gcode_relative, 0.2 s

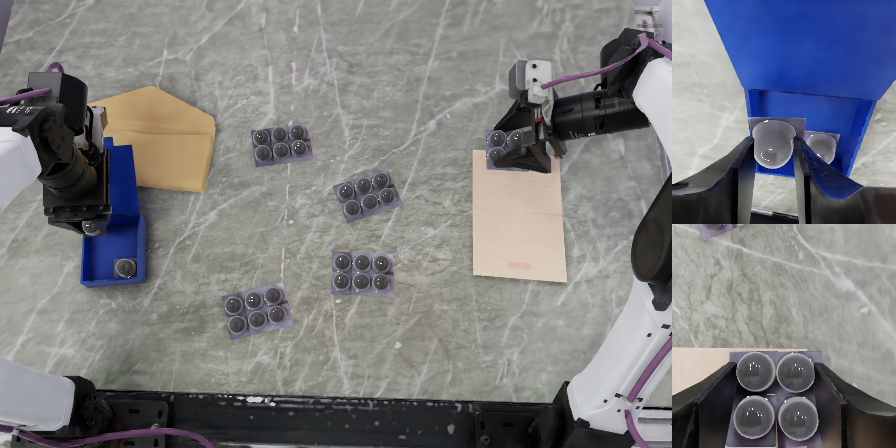R 406 -247 88, 6 82 -56, 100 -4 4, 50. L 272 337 64, 10 15 -98, 14 -98 -14, 23. Camera 15 -10 833, 33 0 -94, 3 -100 1

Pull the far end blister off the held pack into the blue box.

T1 G91 G1 X0.2 Y0.2 Z-4.2 A-0.1 B0.1 C0.2 S44.6
T2 G91 G1 X0.3 Y0.6 Z-1.0 A0.0 B0.0 C0.0 S16.7
